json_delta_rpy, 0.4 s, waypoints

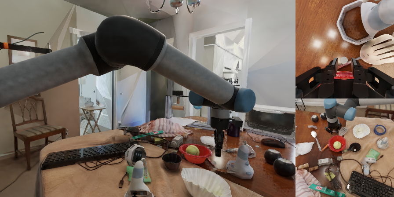R 846 -149 65, -1 0 -100, -90 -43 1, 28. Camera 187 -405 354, 67 74 -9, 74 -67 2

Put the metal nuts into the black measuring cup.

{"arm": {"position": {"x": 2.0, "y": -2.3, "z": -45.5}, "rotation": {"roll": -0.1, "pitch": -0.1, "yaw": 0.1}}}
